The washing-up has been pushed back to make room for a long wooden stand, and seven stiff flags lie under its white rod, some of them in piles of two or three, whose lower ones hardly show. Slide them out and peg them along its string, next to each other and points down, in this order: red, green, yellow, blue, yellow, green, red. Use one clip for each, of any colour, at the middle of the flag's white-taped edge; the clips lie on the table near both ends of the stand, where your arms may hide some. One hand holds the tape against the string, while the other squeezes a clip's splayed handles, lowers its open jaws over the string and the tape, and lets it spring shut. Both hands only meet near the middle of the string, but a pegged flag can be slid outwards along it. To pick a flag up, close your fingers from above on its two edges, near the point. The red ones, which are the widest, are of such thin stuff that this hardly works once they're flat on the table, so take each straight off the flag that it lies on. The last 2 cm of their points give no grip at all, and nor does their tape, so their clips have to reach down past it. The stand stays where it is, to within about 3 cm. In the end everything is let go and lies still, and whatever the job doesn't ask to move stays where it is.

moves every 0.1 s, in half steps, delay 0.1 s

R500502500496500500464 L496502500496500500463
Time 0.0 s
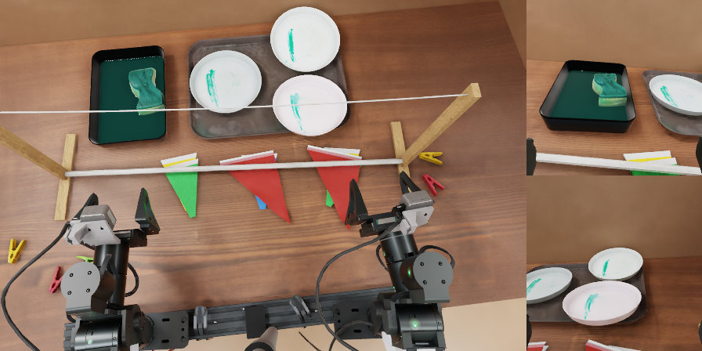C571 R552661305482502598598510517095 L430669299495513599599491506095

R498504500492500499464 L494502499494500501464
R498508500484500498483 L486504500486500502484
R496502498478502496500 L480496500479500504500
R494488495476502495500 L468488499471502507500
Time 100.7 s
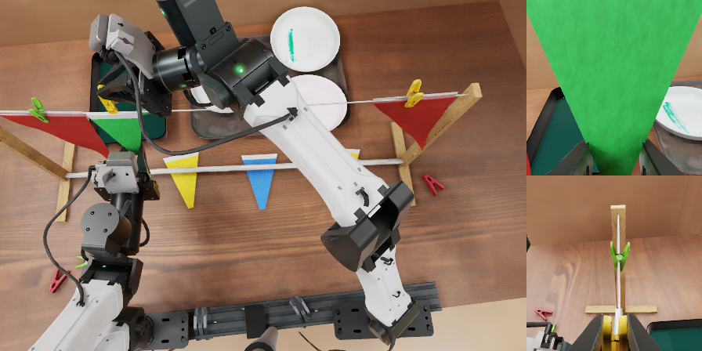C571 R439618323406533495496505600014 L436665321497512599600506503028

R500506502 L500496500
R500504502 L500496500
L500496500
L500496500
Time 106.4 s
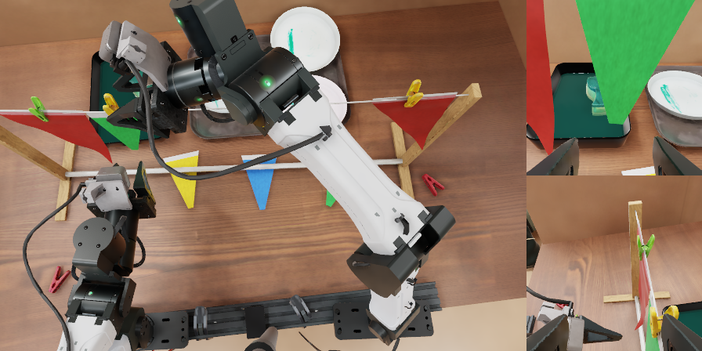C571 R448612313408538498503511599053 L435666311494524597600497507044

R573566498473556475500 L437546471467458454500
R575576494471560475500 L437552467463456452500
R585586491471564475500 L438552463463456452500
R593592492471566475500 L442552462463456452500
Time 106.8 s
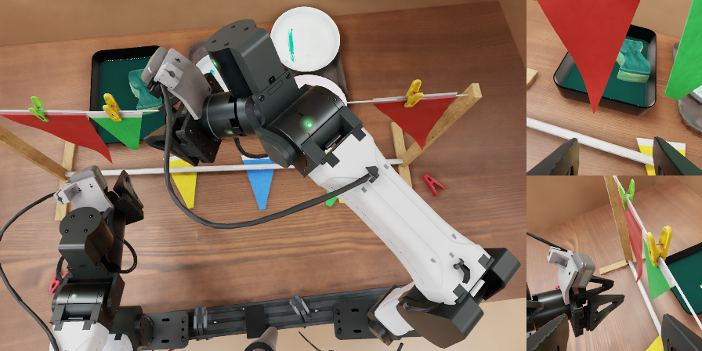C571 R462620308414550514528522594053 L425671306482544588594480529044

R601602497471570473500 L450554458463458450500
R602608501471572473500 L456562457461460450500
R606618505469574472500 L461562456461460448500
R610622508469574472500 L465560454461460448500
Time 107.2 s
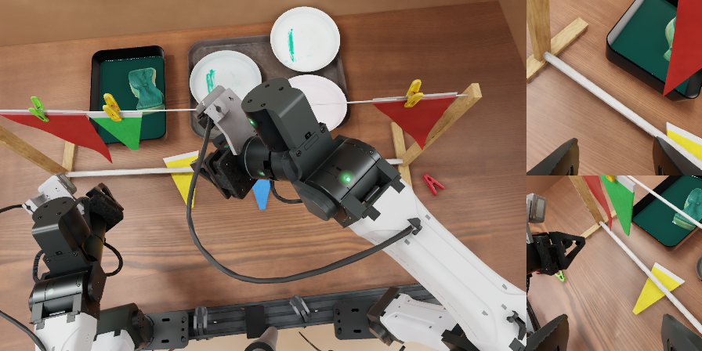C571 R478633302428563530557529577053 L416676298475565572578469555044

R614624510471574473500 L469558452461460448500
R616624510473574473500 L471556451461462450500
R620624511473576473500 L473554449461462450500
R623624513473576473500 L474552447461462450500
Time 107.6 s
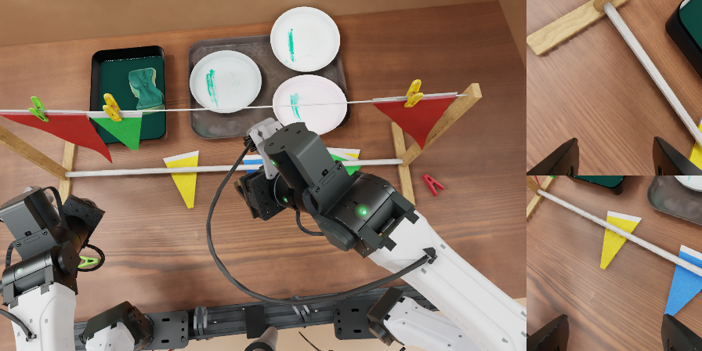C571 R495651299448576538581530551053 L409682291480584550555467577044

R625622516475578473500 L476552447461460450500
R623620513477576473500 L476552445461460450500
R621618513477576471500 L478552443461460450500
R623616513475574469500 L478552439461460452500
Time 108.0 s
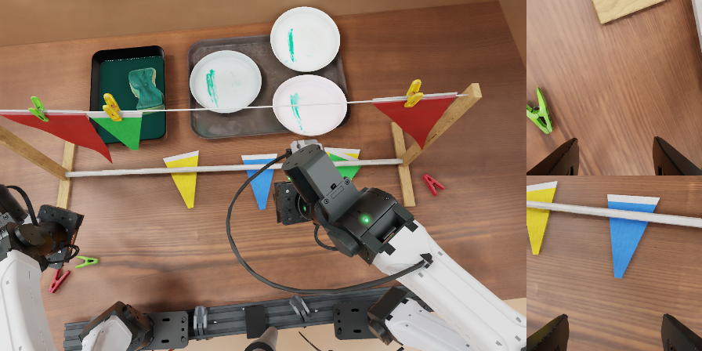C571 R513669298472587540596524517053 L403688283494596529528474592044

R617608517477570471500 L482550442463462452500
R611606516475566469500 L484546442465464454500
R593594516479556472500 L489540449468468460500
R578580519483548474500 L495536453472472465500
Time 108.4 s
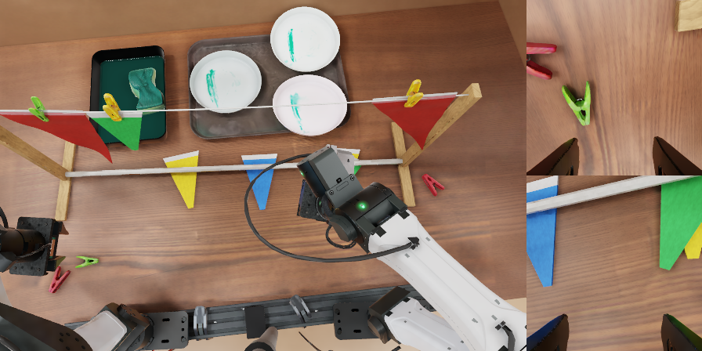C571 R529684299494594533598512483053 L397692275511599512505487599044

R561560517488536479500 L504530464479480472500
R551546514490528483500 L507526469482484476500
R537534508494520485500 L515522475486490482500
R529526507495514487500 L518520480488492485500
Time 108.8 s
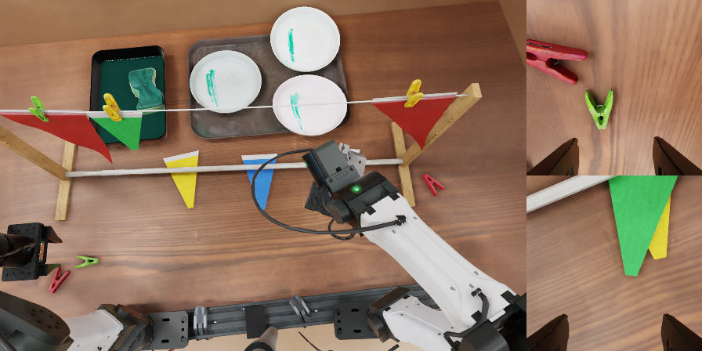C571 R535690301504596527594505467053 L394694272519598507496494600044

R524524505497510488500 L520518480490494485500
R524522505497510488500 L520518480490494485500
R524522505497508488500 L522518480490494485500
R522522502497508490500 L522518480489494487500
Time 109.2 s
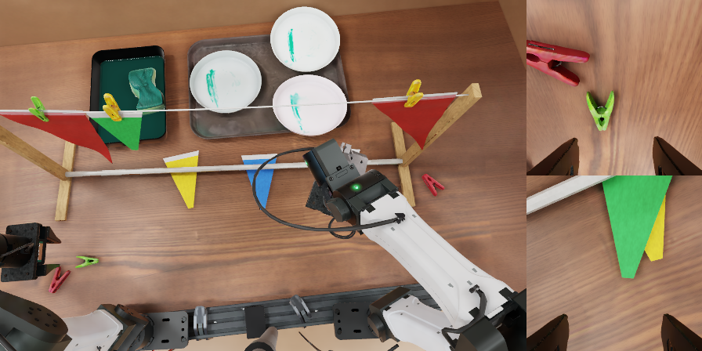C571 R536691302506596527594504466053 L394694272520598506495495600044

R520518502497506492500 L518516486491496489500
R512510499499504494500 L515512488493498491500
R506506501 L513510489495498493500
R502504500 L509506493
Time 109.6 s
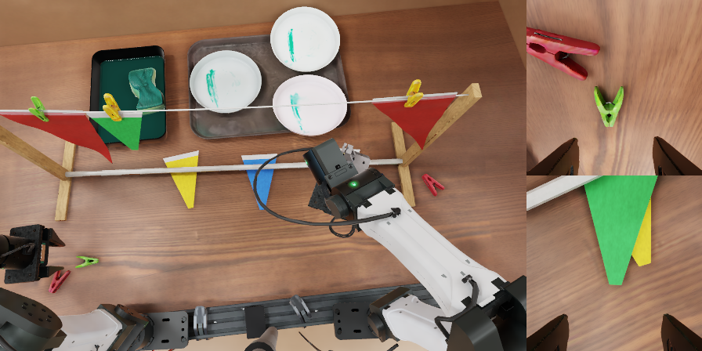C571 R538693302510596526593500463053 L395696270524597503493498600044

L509506493
L507504495
L504504496
hold
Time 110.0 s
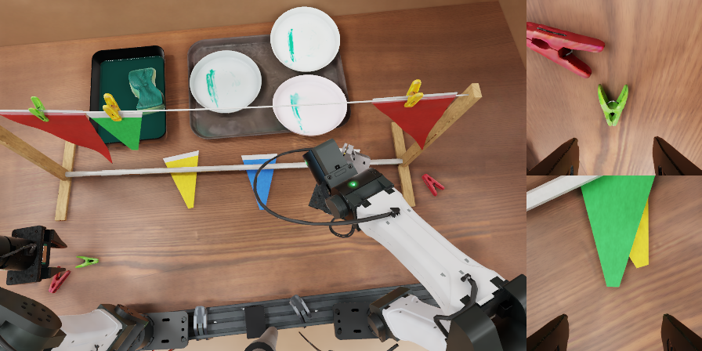C571 R539694302511596526593499462053 L396696270525597503492499600044

hold
hold
hold
R500506500496500502500 L500512500
R500512502492500503500 L500524502500502500500
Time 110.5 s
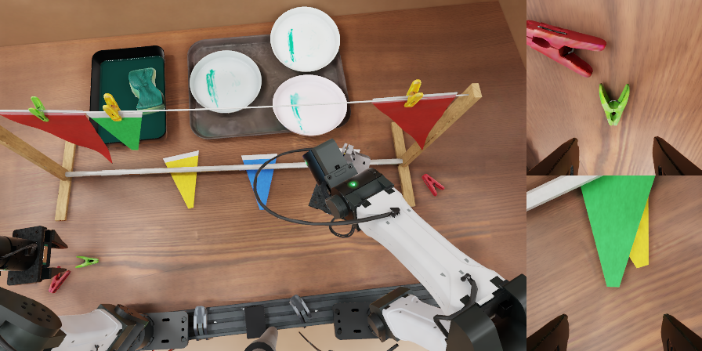C571 R539694302511596526593499462053 L397697270526597502492500600044

R499528506483500508500 L498546502502504498500
R495540510476500514500 L495562506502506498500
R491548513468498519500 L502554502500506496500
R484544516469496523500 L506538503500506498500
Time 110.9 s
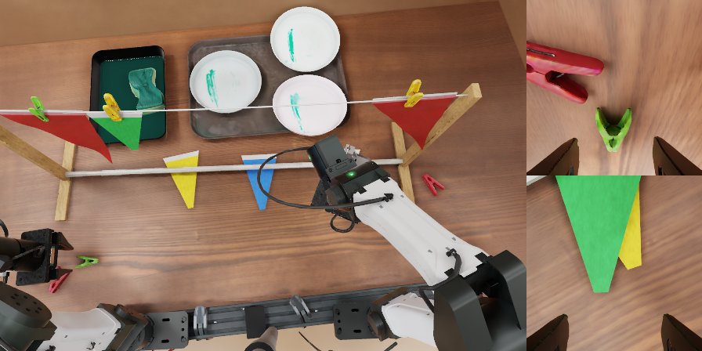C571 R541701301512598514591495459053 L396705270527596502492500600044

R477524524480496522500 L502520504504506500500
R475516523488494521500 L499514506504506500500
R475512525494494519500 L501510506
R479510524496496516500 L501510506
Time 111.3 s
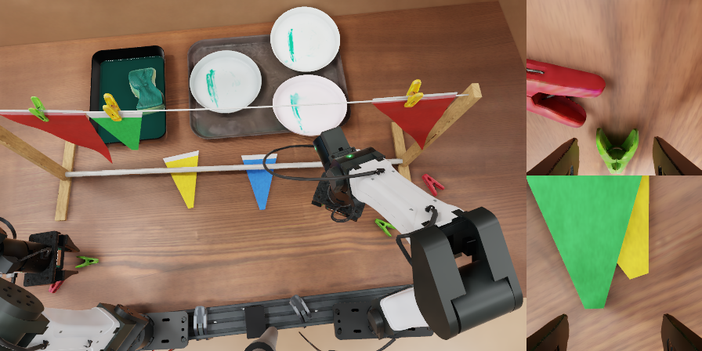C571 R541708301506600499591494459053 L397709269527596501493501600044

R482506520499496512500 L501508506
R482504522503496510500 L499510506
R484502522503496510500 L499508506
R486502517503496508500 L501506506
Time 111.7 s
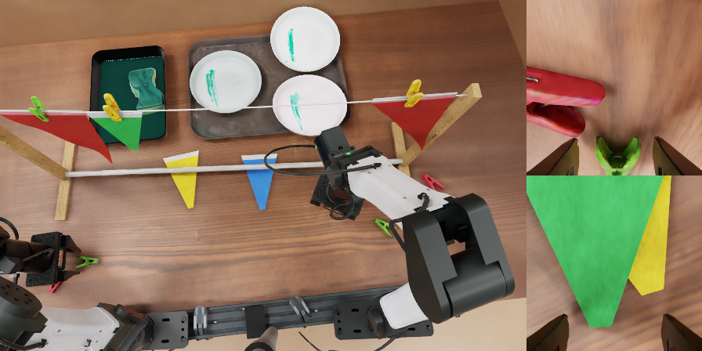C571 R540712302503600497591496460053 L397710269528596501493501600044

R489504513501498508500 L499502506
R489504511501498506500 L499502506
R491508507499498506500 L499500508
R491504505499498506500 L499500508
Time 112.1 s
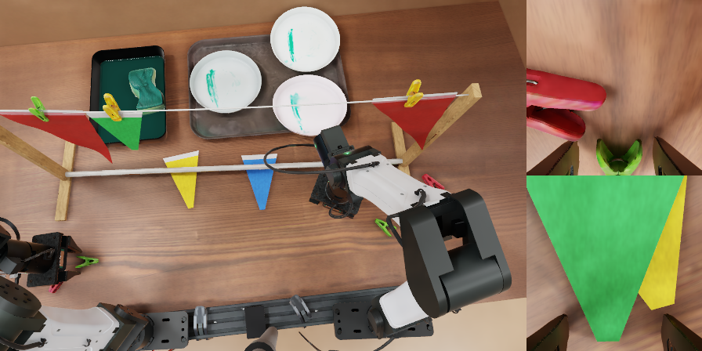C571 R540713303503600499591497460053 L397711269528596501493501600044

R492504503499498506500 L499500506
R492504503499498506500 L500500504
R492504503499498506500
R492504503499498506500
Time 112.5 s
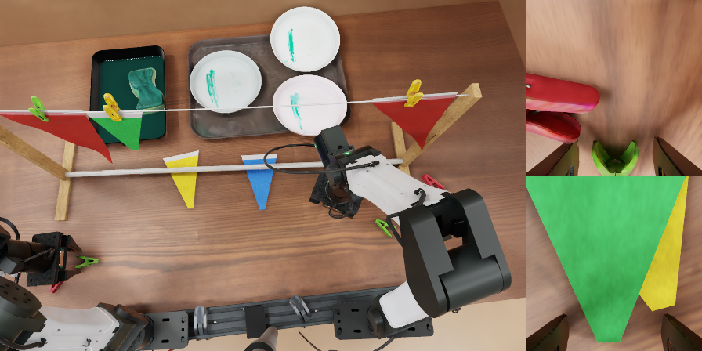C571 R540713304502600499592497460053 L397711269528596502495499600044

R492504503499498506500
R492504503499498506500
R492504503499498506500
R492504503499498506500
R492504503499498506500
R492504503499498506500
R492504503
R492504503
R492504501499498506460 L500500500500498500460
R492504501499498506460 L500500500500498500460
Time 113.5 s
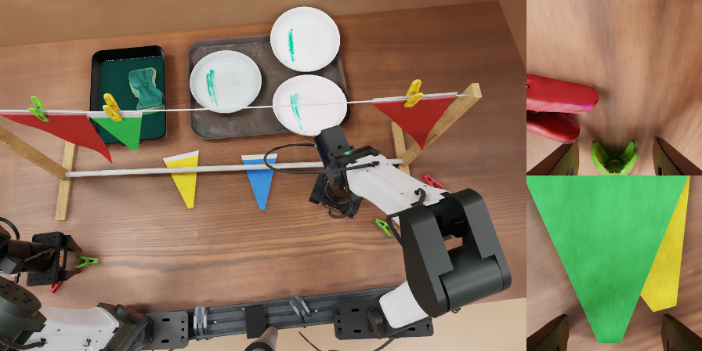C571 R539713304502600499592498460043 L397711270527596502495499600032

R496502496496498504481 L500500500500500500480
R496502496496498502493 L500500500500500500489
R498502496496498502493 L500500500500500500489
R498502498498498502493 L500500500500500500489
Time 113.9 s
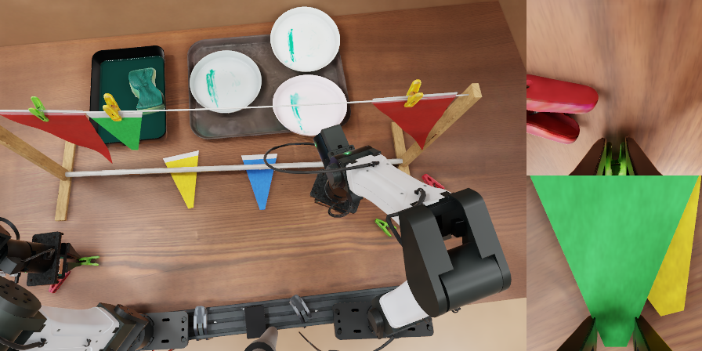C571 R539713305501600500592499460022 L397711270527596502495499600012

R499498492 L500494500
R502492486 L500488498
R499488472 L498474500
R494486459 L498462500
R490486445 L489450507503500506490
R482484440 L478440514507500511490
R478484439 L474444517507500513490
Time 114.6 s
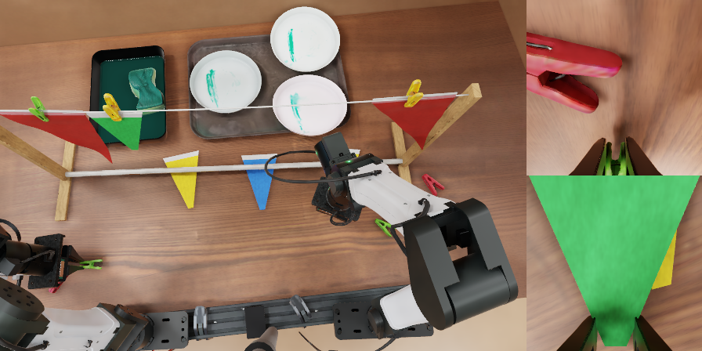C571 R539713299501600499592499461022 L400708267532595499495502600012

R478482443 L474452515507500511490
R481482456504504502490 L476466514505498511490
R483484468504504502490 L478474514505498511490
R488484485506506503490 L481476512505500511490
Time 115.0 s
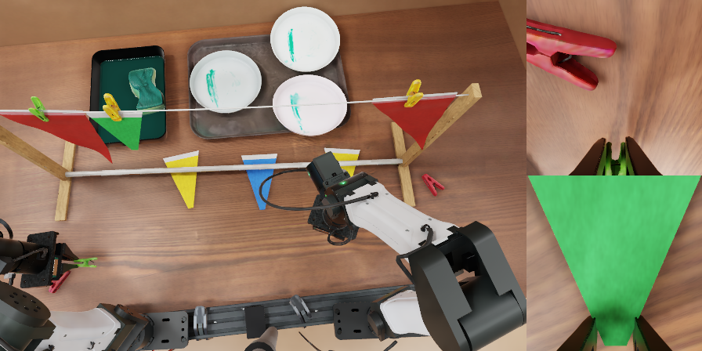C571 R537713289501600497593498462022 L399704268531595500495502600012

R491484493506504503490 L479476512505500509490
R492484499506504503490 L479476512505500509490
R492484501506502503490 L479478512505498511490
R492486501506502503490 L483484508505498509490
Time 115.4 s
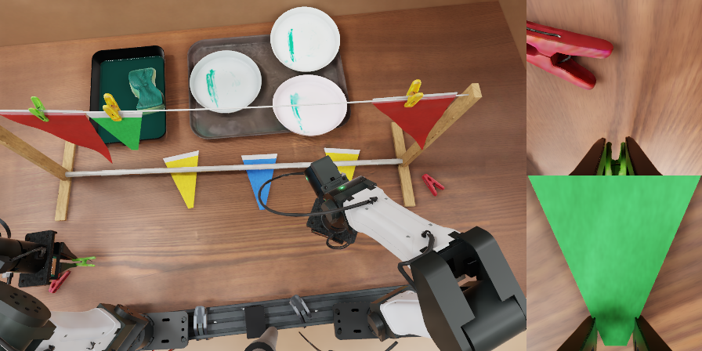C571 R536713288501600497592498461022 L398703269530596501495501600012

R492486501506500503490 L491490505
R494488501 L496496502
R498494500
hold
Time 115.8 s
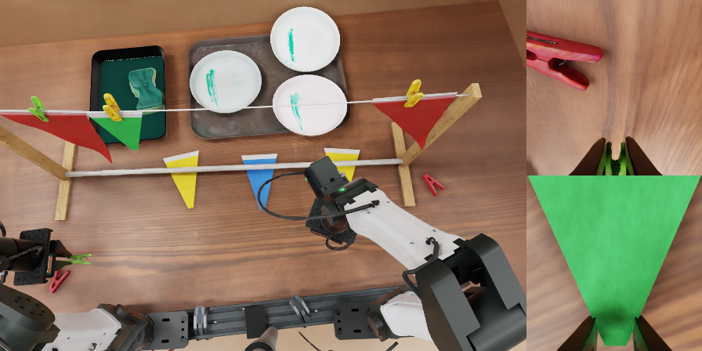C571 R536711288500600499592500461022 L397701270527596503495499600012

hold
hold
R500496498504500500490 L506494503502504500490
R500494498508498499490 L512490505506508501490
R500488496520494498490 L527478515514518502490
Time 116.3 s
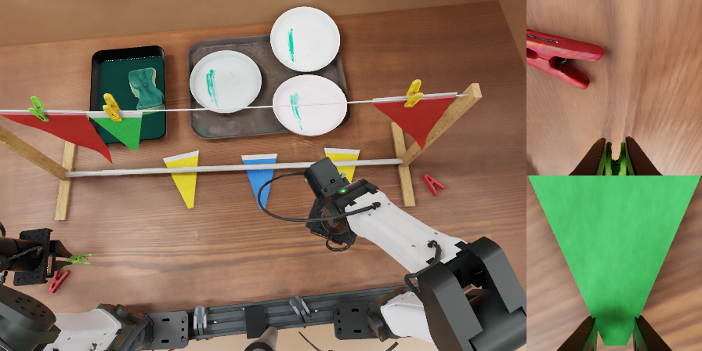C571 R535711287499600500592500461022 L397700270526596503495498600012

R502484496531492495490 L546470523520526498490
R508478503543492491490 L571458532528540497490
R511474509549492489490 L591454534535548494490
R516474516552494487490 L605450535539554492490
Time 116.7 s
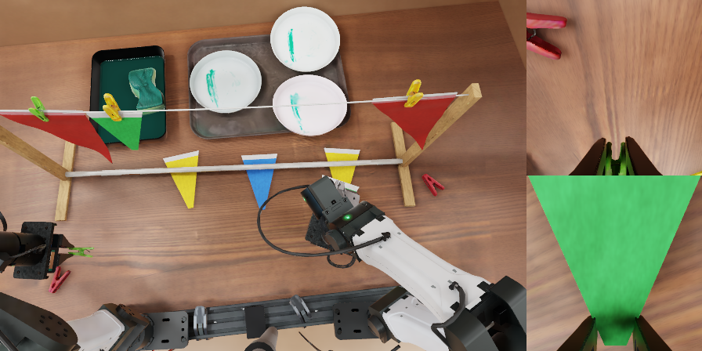C571 R534708285498599515595507468021 L402693274523597510508487599012

R518472520554494486490 L611448538541558490490
R519468528554496486490 L611448538543558491490
R518466534556496486490 L611448536543558491490
R518460542556496486490 L611448532541558490490
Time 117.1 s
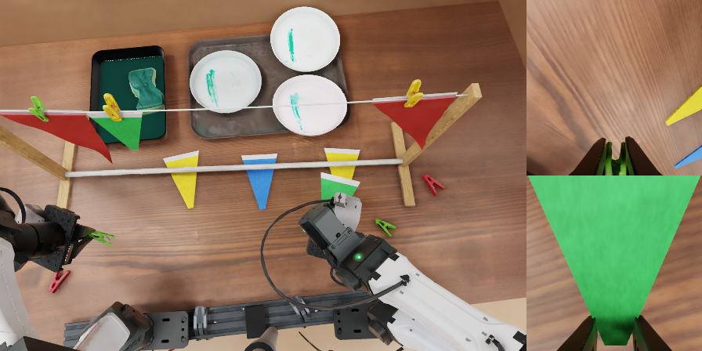C571 R534704286497591541597513478021 L417681281527593525537466587012

R518458542556496484490 L609448530539560490490
R515454548556496484490 L603446529539560490490
R515452550556496482490 L599440531541558490490
R515450550553498480490 L595432532545558493490
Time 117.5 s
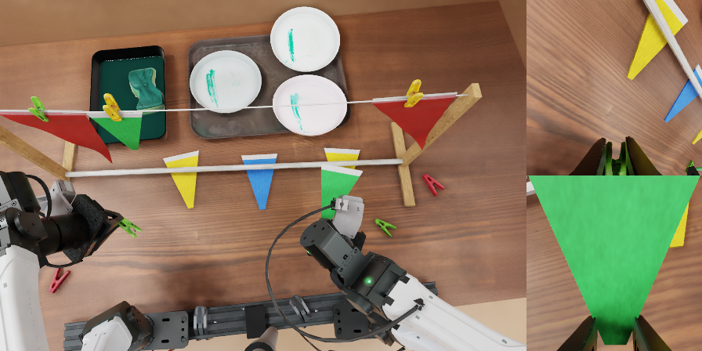C571 R533697292494576565597519486021 L433673286538586534560450563012

R517450546549498475490 L593428536547558493490
R515452544545500475490 L593426536547558493490
R516456540539500474490 L593428534545558493490
R516462538533502475490 L595426532545558493490
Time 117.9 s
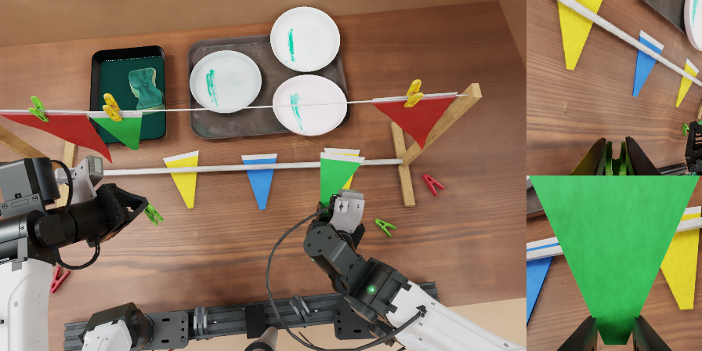C571 R532689299494556583598519494021 L447662292550577540573438528012

R514466536529502475490 L595424532547558493490
R516472534525504475490 L595424532545558493490
R519476532523506474490 L595428530543558495490
R521478532521508476490 L599434533543558495490
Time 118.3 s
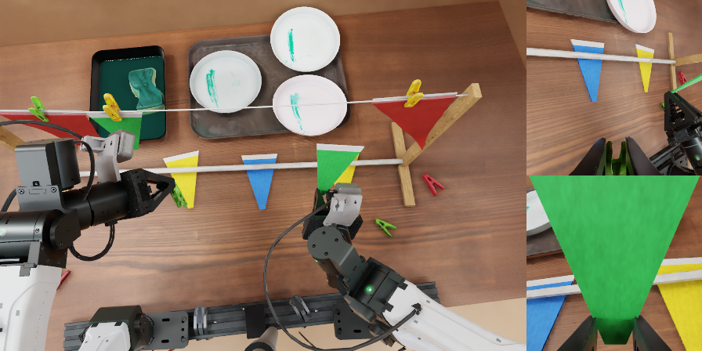C571 R530682305493541591599517500021 L462649297563565542575435489012

R521480532518508478490 L599436533543558497490
R521482532516506478490 L601438533543558497490
R519482532516506478490 L603438535545558497490
R517484532515506477490 L605442535547556497490
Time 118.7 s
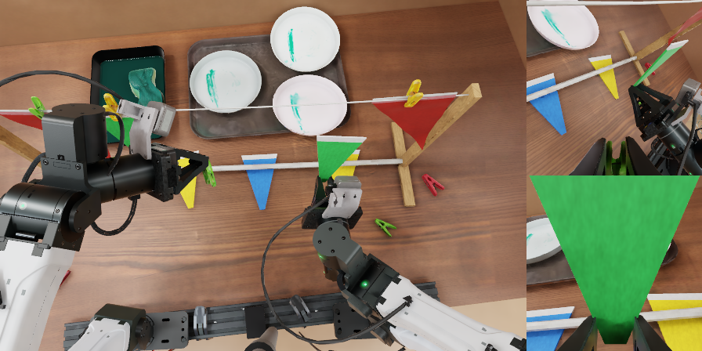C571 R530677310496529596599513500021 L478637304576555536565441453012

R515488530514504479490 L607444536547556497490
R515488530514504479490 L607450538548556499490
R513492530512502479490 L608454542550556499490
R511494529510500479490 L608462544553554498490
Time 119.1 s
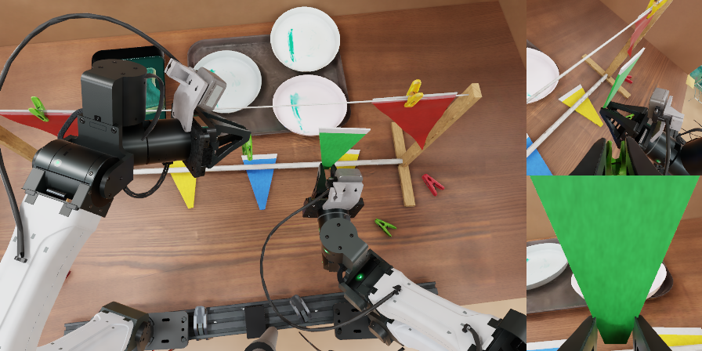C571 R531672315499518598600510500021 L495626311585546526547456424012

R509494527510498481490 L610468546555554496490
R507492527512498483490 L602478547553552498490
R507494527512498483490 L597486549551550497490
R507498525510498483490 L580498543545544497490
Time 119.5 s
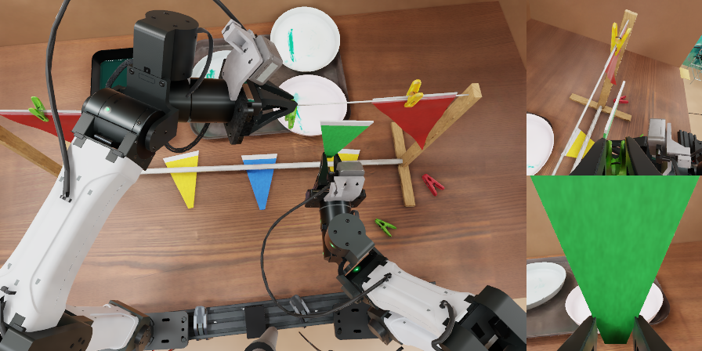C571 R532668319499508600600507500021 L512618320591538516525479406012

R508502523508498483490 L567508533539538496490
R506504519504498484490 L548512521528530497490
R504508515502498486490 L537514514521524496490
R505504511501500490490 L523516509512518497490
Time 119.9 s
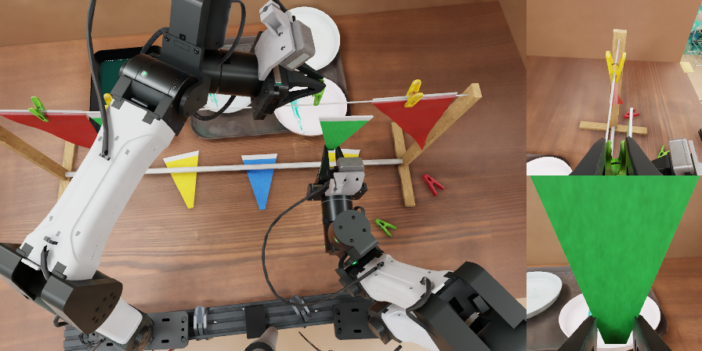C571 R533666322498503600600502502021 L521616325593535509510497401012

R505506509501500492490 L517518506506512499490
R505506507499502494490 L515520506502510498490
R505508507499502494490 L513520505500508500490
R505508507499502494490 L513520505500508500490
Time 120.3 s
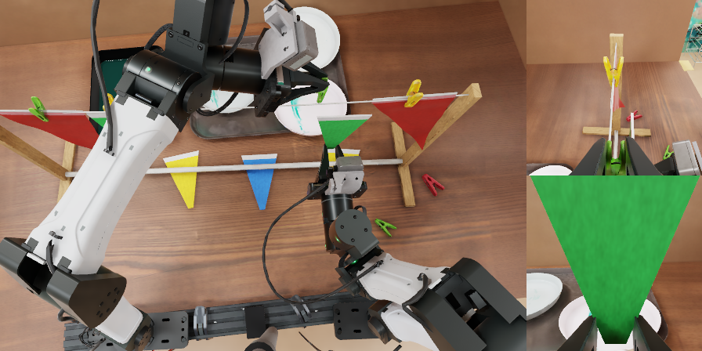C571 R533666323497502600600501503021 L522615326594534507507501400012

R506506505 L513520505500508500490
L512522503498506500490
L508514501
L504504498
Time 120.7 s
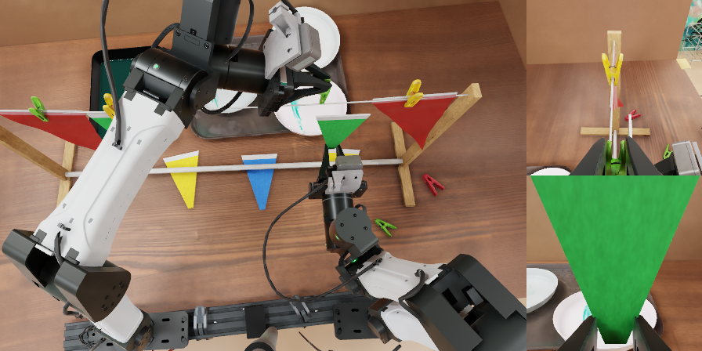C571 R533667323498503600600498502021 L524617326594534505504501400012

L500506498
L500506500
L500506502
L500506502
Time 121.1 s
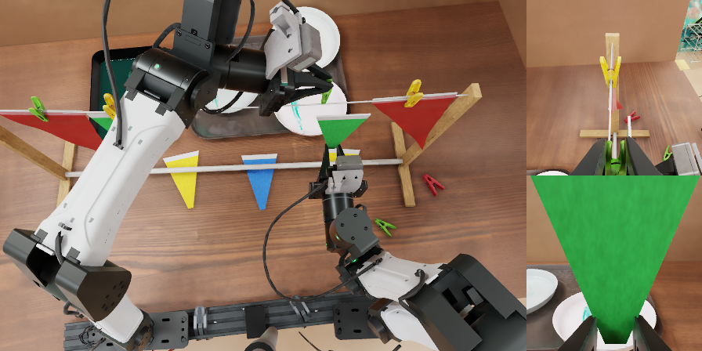C571 R534667323498502600600498502021 L524617326594533504503502400012

L500506502
L500506502
L500506502
L500506502
L500506502
R499500510 L506510503
R498498520500500498490 L514512503496500502490
R495498526500500496490 L520516504
R491486527 L522514504
R489482525 L517506506496498502490
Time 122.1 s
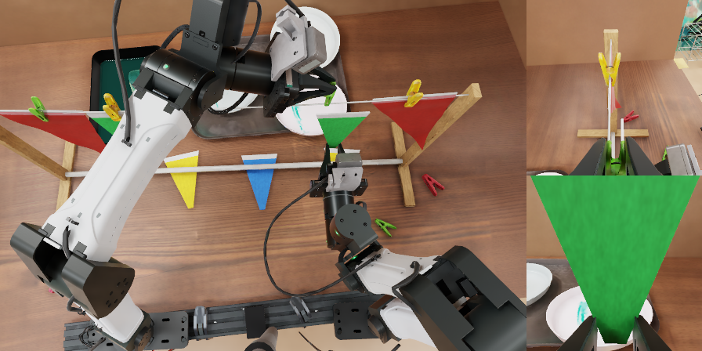C571 R534669325499505600600496501021 L526620326594534502502501400012

R491480523506498499490 L513504505
R492482517 L513502507
R491482513 L513498507
R491482511 L513494509500494502490
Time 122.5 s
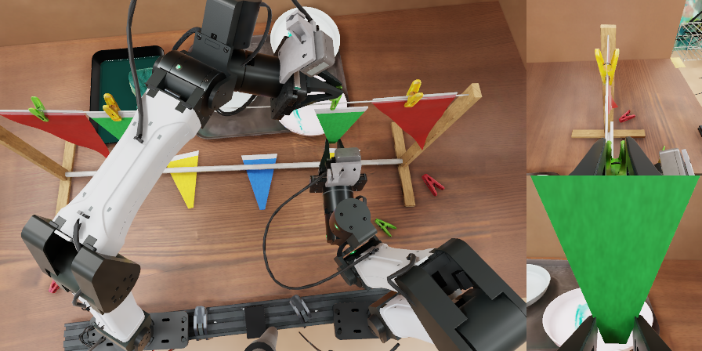C571 R534669327499504600600495501021 L529622326594534500501498400012

R491482511 L509494509500494502490
R493482509 L505490511500494502490
R493482509 L501484508502494500490
R495486508 L499484508502494500490
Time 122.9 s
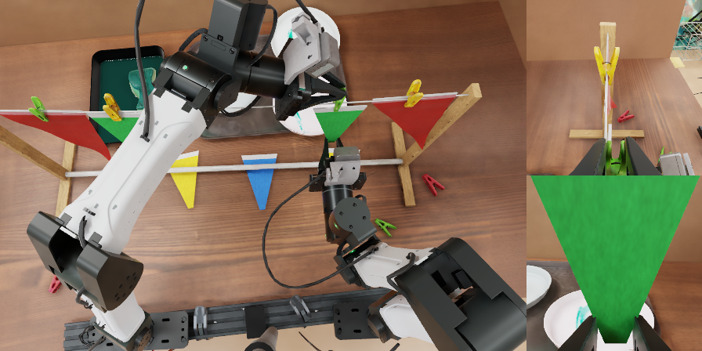C571 R534668327498503600600495502021 L530624327594535500501497400012

R496492504 L499484508504494500490
R498496502 L499484508504494500490
L499484506
L500486502
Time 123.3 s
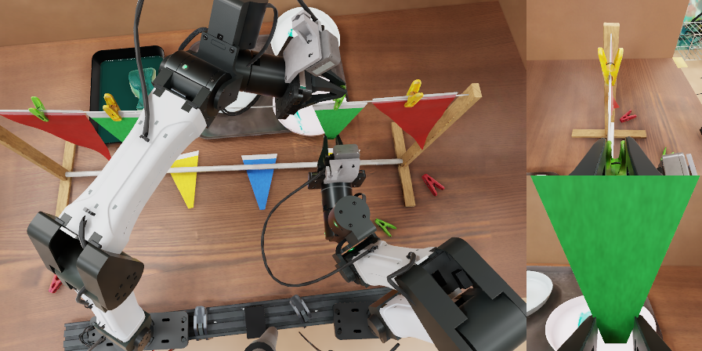C571 R533667328498502600600495502021 L530623327594535501502497400012

L500492500
L500494500
L498496500
hold
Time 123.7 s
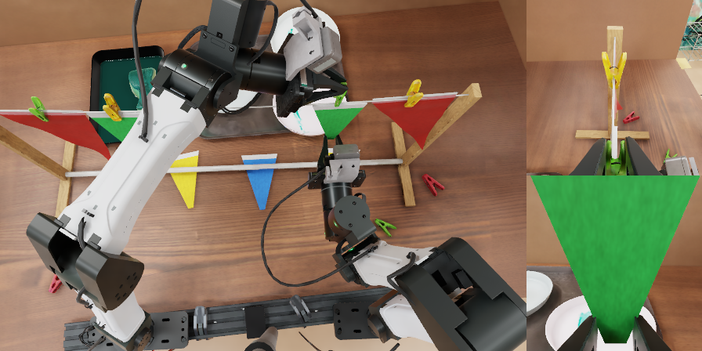C571 R533667328498502600600495502021 L531622328594535503504498400012

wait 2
L500502498
L502506496
L502510496
L504514496
L504520496
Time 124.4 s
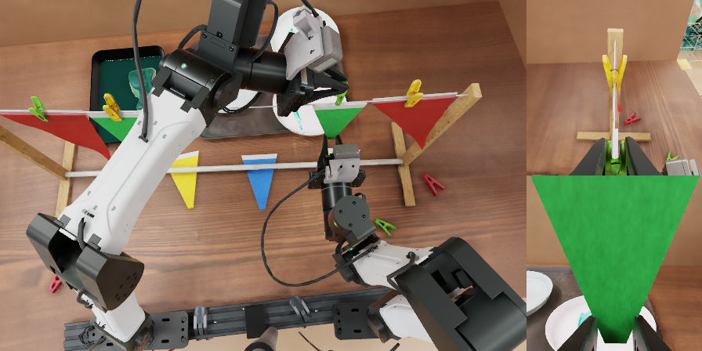C571 R533667328498502600600495502021 L531621328594534503504500400012

L505526494
L505530494
L505530494
L502530496
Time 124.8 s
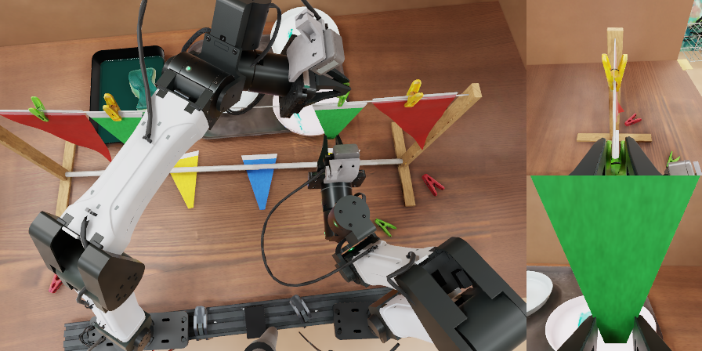C571 R533667328498502600600495502021 L532623328594534503503500400012

L503530494
L503526494
L501518492
L499512494
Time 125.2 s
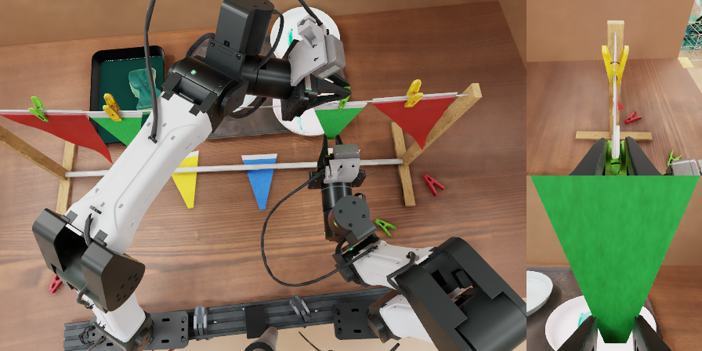C571 R533667328498502600600495502021 L533626328594534503503499400012

L496512496
L496512496
L496512496
L497508494
L496500496
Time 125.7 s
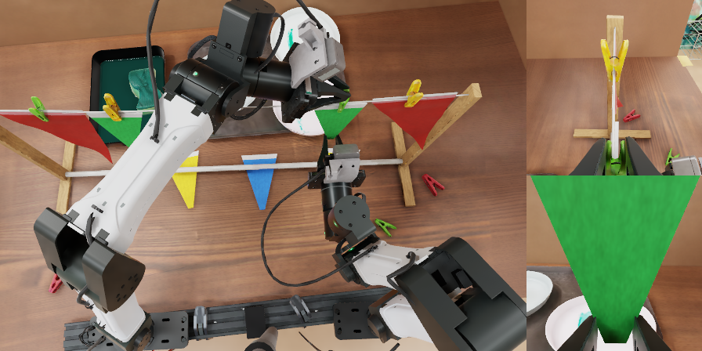C571 R533667328498502600600495502021 L533628328594535502503498400012

L498492496
L498490496
L498490496
L498490496
L498492496
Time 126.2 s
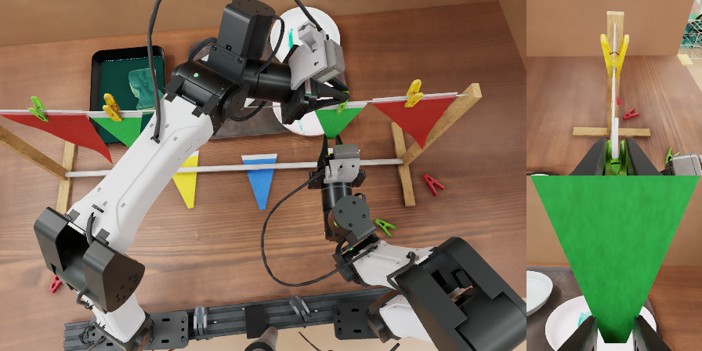C571 R533667328498502600600495502021 L533628328594535503504498400012

L498496498
hold
hold
hold
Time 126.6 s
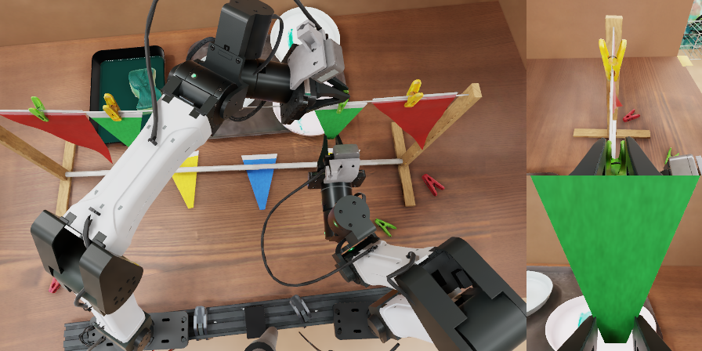C571 R533667328498502600600495502021 L532627327594535503504498400012

L502502500498500500537
L500500500498500500537
L500502500498500500524
hold
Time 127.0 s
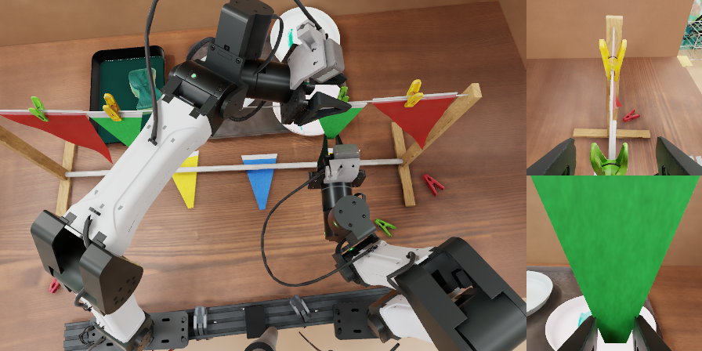C571 R533667328498502600600495502021 L532627327594535503504498400048

hold
hold
R500500500500500500517 L498490500
R500500500500500500517 L496478500
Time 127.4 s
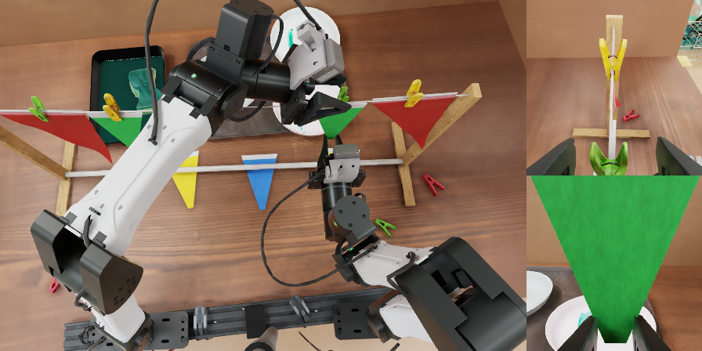C571 R533667328498502600600495502023 L532627327594535503504498400048

R501500490500500500511 L492458499
R500500478 L492434503
R505500458498502502522 L479422494507502495500
R507502438498502502522 L466428482506502497500
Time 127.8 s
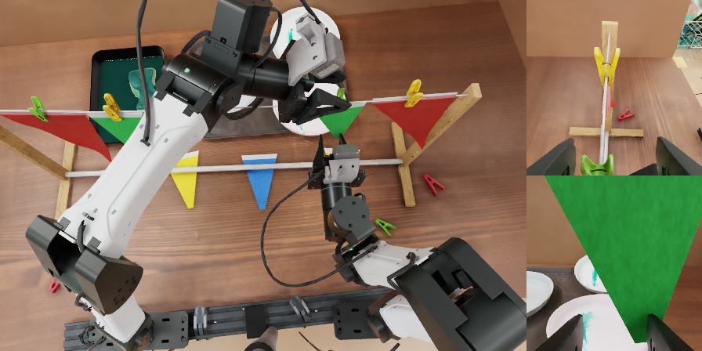C571 R533666327498501600600496502042 L531622325593536502504496400048

R520510444493510511510 L458454475500492502506
R528518461488518519500 L452458475500482504506
R539520470485526531500 L449476468495474508500
R547520471486530539500 L449508472487466513500
